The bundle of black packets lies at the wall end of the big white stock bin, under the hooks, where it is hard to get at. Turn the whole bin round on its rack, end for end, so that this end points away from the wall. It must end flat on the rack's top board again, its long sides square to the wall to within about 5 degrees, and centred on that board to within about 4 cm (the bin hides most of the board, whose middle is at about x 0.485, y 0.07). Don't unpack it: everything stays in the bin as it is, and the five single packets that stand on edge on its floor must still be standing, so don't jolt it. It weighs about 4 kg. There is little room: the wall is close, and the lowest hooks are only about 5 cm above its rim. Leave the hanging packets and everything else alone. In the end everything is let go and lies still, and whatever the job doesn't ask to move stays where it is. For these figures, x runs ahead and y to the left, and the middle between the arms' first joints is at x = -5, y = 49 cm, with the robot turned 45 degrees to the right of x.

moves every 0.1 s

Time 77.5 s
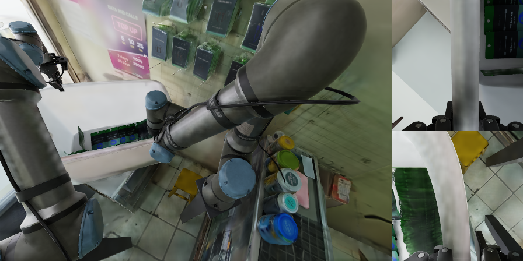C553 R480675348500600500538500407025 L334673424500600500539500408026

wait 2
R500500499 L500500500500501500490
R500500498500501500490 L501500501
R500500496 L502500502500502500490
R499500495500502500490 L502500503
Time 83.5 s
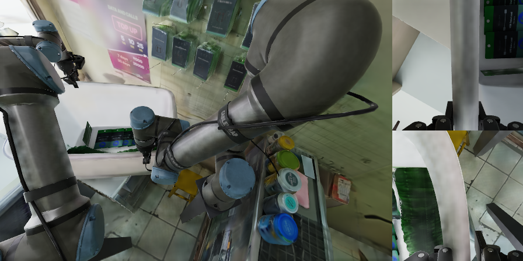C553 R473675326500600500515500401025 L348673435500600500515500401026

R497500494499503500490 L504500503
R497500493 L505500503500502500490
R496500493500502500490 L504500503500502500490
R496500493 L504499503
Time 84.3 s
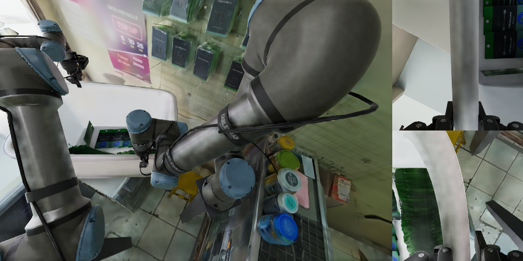C553 R471675322500600500509500400025 L352673437501600500510500400026

R495499493 L504499503
R495499493500503500490 L504499503501502501490
R494499494 L503496503500502500490
R494499494500503501490 L504496504500503500490
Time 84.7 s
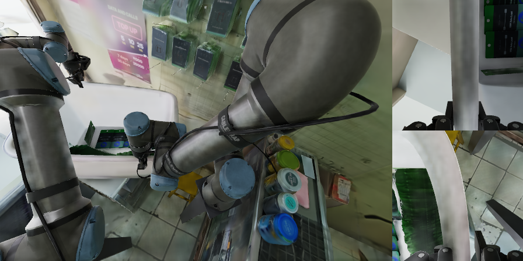C553 R470675320500600500506500400025 L354673438500600500507500400026

R494499494 L504497504
R495499493499502500490 L505500503500502500490
R495500494 L505500503
R495500494499502500490 L504499503500502500490
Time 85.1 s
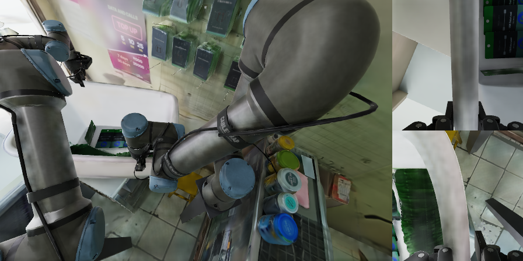C553 R469675318500600500504500400025 L356673439500600500505500400026

R495500495 L503500502
R495499495 L503500502
R496499495500501500490 L503500502500501500490
R496499495 L503500502
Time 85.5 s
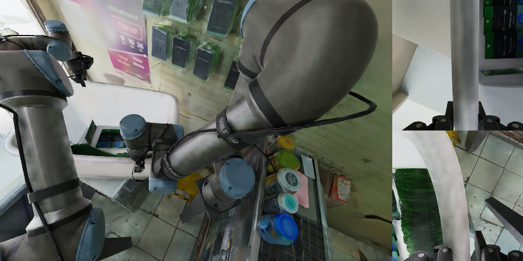C553 R468675317500600500503500400025 L357673440500600500503500400025

R496499497
R496499497500501500490 L501499501501501500490
R496499497
R496499496 L502499502
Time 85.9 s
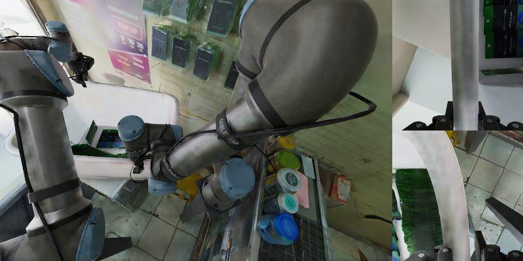C553 R468675316501600500501500400025 L358674440501600500502500400026

R496499497500501501490 L502496502500501501490
R496499497 L501496502
R495499497 L501497501
R497500498499501500490 L501499501500501500490
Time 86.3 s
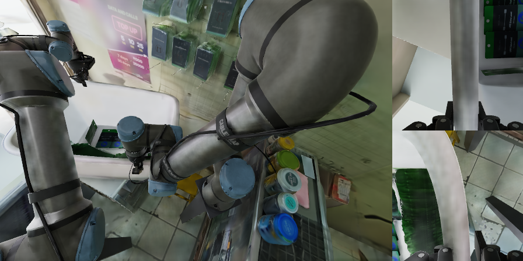C553 R467675315500600500500500400025 L359673441500600500501500400026

R497500497 L502499501
R496499497 L502499501
R496499497 L502500501
R496499496500501501490 L502499501500501500490
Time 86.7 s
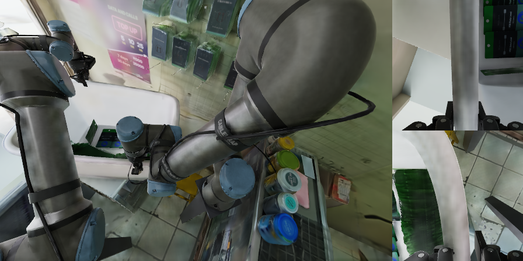C553 R467675315500600500499500400025 L359673441500600500500500400025

R495499496 L502499502
R495499496 L502499501
R498499499
R498499499
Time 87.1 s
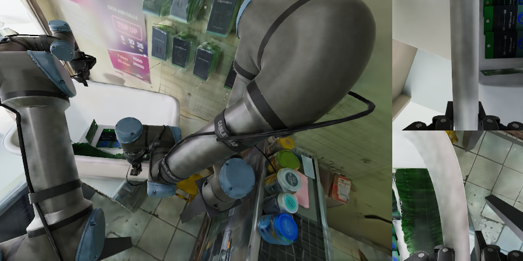C553 R466675314500600500499500400025 L360673441500600500499500400025

hold
R498499499
R498499499
R498499499
R498499499
R498499499
R498499499
R498499499
R498499499
R498499499
R498499499
R498500499 L500501500
R498501499 L500503500
R498502499 L500504500
R498503499 L500505500
R499503499 L500506500
R499503499 L500506500
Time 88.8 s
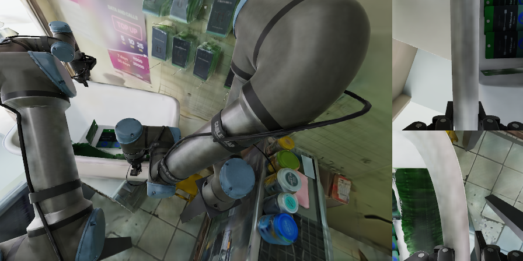C553 R466676314500600500499500400025 L360674442500600500499500400026

R499502499 L500506500
R499503499 L500505500
R500502499 L500505500
R500503500 L500505499
